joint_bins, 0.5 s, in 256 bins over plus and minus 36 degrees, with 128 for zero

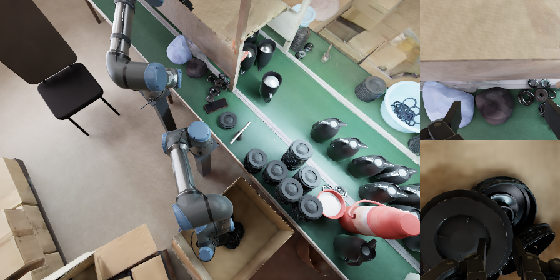R joints -204 -159 -96 -29 108 93, -257 -716 -226, 38 9 -92, 45 85 27, 31. L joints -46 -54 -111 -85 69 40, 377 304 516, 48 -3 -88, -1 -100 3, 87. Camera -242 -622 1361, 23 27 -94, 76 -65 0

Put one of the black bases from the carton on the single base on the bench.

129 126 128 129 128 129 89 128 128 128 128 128 128 255
